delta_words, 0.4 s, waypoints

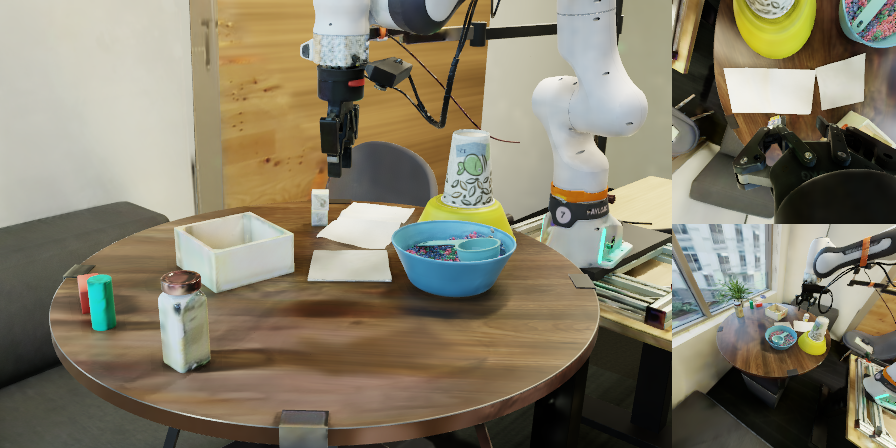R 6 308 1193, -1 100 1, -29 1 -96, 58. Camera 431, 0 32 95, 100 0 0

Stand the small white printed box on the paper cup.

R left 37 down 20 away 67 tipnear 1 ccw 16 tipright 1 close 1
